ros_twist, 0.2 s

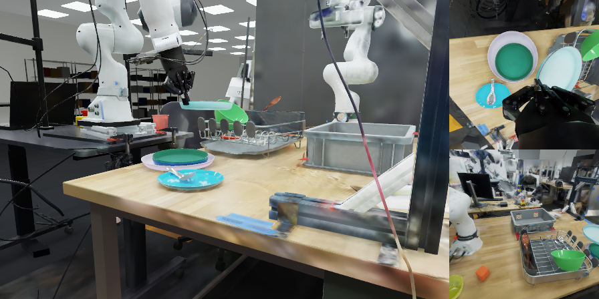R 446 -84 211, 11 30 -95, 14 94 32, 2. Camera 1098 -900 237, -52 84 -18, 85 53 0

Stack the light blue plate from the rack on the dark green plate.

twist: {linear: {x: -0.074, y: -0.236, z: -0.083}, angular: {x: 0.12, y: 0.10, z: 0.08}}
gripper: {position: 0.000}
